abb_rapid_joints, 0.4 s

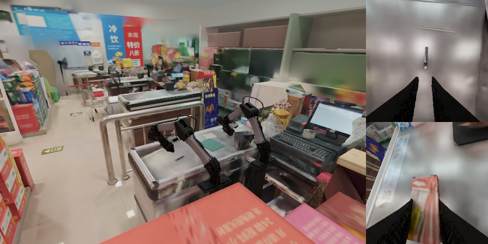R joints 2 123 80 -24 41 86, 460 -328 55, 30 -65 -70, -94 -8 -33, 46. L joints 23 141 121 -85 33 114, 423 312 74, 1 -58 -81, -100 -4 2, 27. Camera -743 891 836, 80 -47 -37, -50 -87 0
T_ROB_R: MoveAbsJ [1.9,123.4,79.7,-24.4,40.8,85.8], vmax, fine, tool0;
T_ROB_R: g_MoveTo 45.6;
T_ROB_L: MoveAbsJ [23.2,141.3,121.5,-84.6,32.9,114.1], vmax, fine, tool0;
T_ROB_L: g_MoveTo 27.5;

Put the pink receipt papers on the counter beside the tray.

T_ROB_R: MoveAbsJ [2.1,125.5,79.4,-24.2,41.9,84.7], vmax, fine, tool0;
T_ROB_R: g_MoveTo 35.1;
T_ROB_L: g_MoveTo 28.6;
